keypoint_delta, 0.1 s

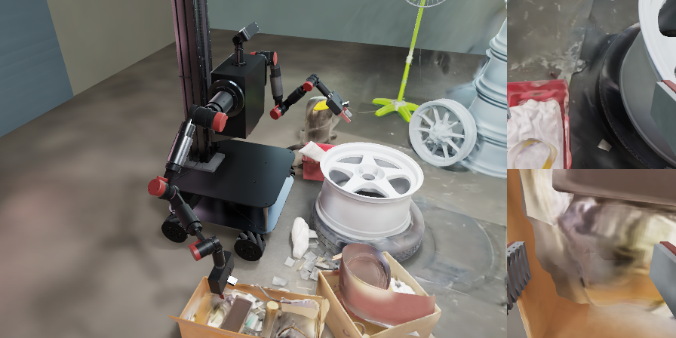R -114 1272 1000, 8 99 9, -32 11 -94, 61. L 530 964 1919, 69 68 -22, -29 -1 -96, 70. Base. Camera 1467, 0 56 83, 100 0 0

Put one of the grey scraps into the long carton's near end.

R579495555497497505501502513 L500500500500500500500500500 B500500500
